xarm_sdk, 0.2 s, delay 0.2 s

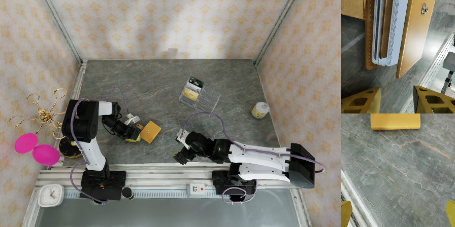R 130 -58 84, 38 52 -76, 81 -58 1, 92. L 185 162 26, -33 -70 -64, -22 -60 77, 28. Camera -189 15 960, 49 -2 -87, -1 -100 2
right.set_servo_cartesian([130.5, -57.8, 84.0, 179.5, -40.1, 54.7])
right.set_gripper_position(844)
left.set_servo_cartesian([184.8, 162.0, 25.5, 129.6, 2.3, -23.3])
left.set_gripper_position(253)

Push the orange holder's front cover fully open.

right.set_servo_cartesian([132.1, -54.0, 89.3, 179.9, -40.9, 54.9])
right.set_gripper_position(849)
left.set_servo_cartesian([191.3, 157.7, 33.6, 127.9, 0.5, -21.8])
